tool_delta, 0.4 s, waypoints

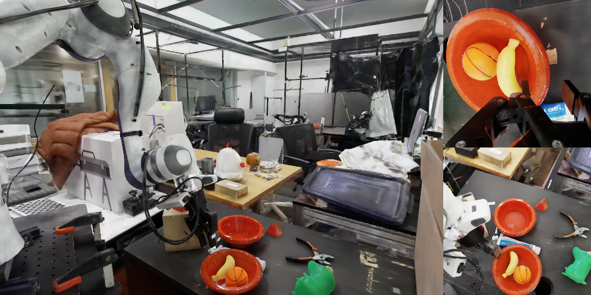R -52 436 647, 27 92 -26, -67 38 63, 42. Camera 525, 0 21 98, 100 2 0

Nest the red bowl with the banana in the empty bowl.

R500505542500500499499
